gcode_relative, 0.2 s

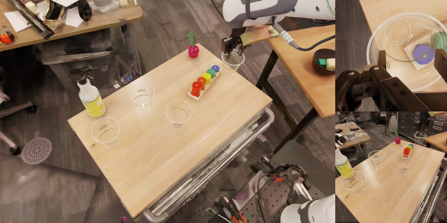R 576 -254 117, 0 0 -100, 28 96 0, 56. Camera 209 385 768, 42 -34 -84, -62 -78 0

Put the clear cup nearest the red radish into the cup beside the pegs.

G91 G1 X-0.1 Y0.4 Z-11.7 A0.0 B0.0 C0.0 S55.7
